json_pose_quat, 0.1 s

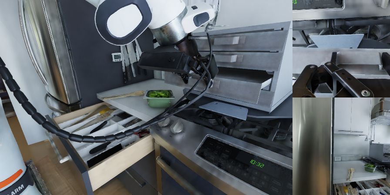R 486 -296 216, 57 -9 -82, 15 99 -1, 75. Camera 60 -500 339, 66 67 -33, 69 -72 -7
{"arm": {"position": [0.486, -0.296, 0.216], "rotation": [0.302, 0.069, 0.951, -0.027], "gripper": 0.075}}

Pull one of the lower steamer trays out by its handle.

{"arm": {"position": [0.470, -0.287, 0.218], "rotation": [0.313, 0.072, 0.947, -0.027], "gripper": 0.060}}
